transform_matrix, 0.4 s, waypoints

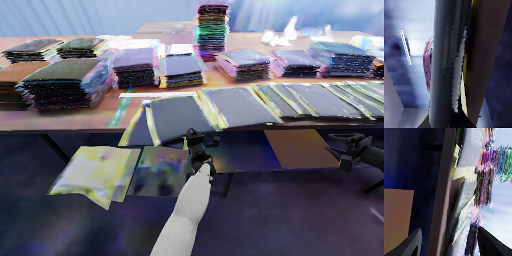R 551 -459 67, 85 40 -34, 31 15 94, 54. L 669 67 22, 97 23 2, 1 2 -100, 14. Base. Head 0 44. Camera 158 56 513, 73 1 -68, 0 -100 -2
right matrix: -0.429 0.310 0.848 0.551 0.903 0.148 0.403 -0.459 0.000 0.939 -0.344 0.067; gripper: 0.054
left matrix: 0.226 0.014 0.974 0.669 -0.974 0.016 0.226 0.067 -0.012 -1.000 0.017 0.022; gripper: 0.014
base: 0.000 0.000 0.000
head: 0.000 0.765

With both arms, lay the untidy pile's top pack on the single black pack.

right matrix: -0.428 0.311 0.849 0.551 0.904 0.149 0.401 -0.459 -0.002 0.939 -0.344 0.066
left matrix: 0.227 0.006 0.974 0.670 -0.974 0.013 0.227 0.067 -0.011 -1.000 0.009 0.020; gripper: 0.000
